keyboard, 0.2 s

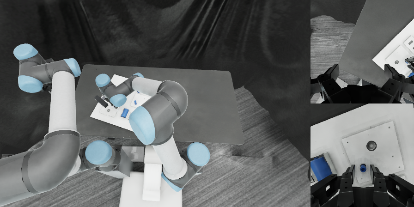R -271 1007 514, 0 100 -1, -79 1 62, 30. L -520 783 493, 0 100 0, 91 0 40, 85. Camera 1056, 1 89 46, 100 -1 0

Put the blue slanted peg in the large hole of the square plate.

R> d30 r15 w5 e3
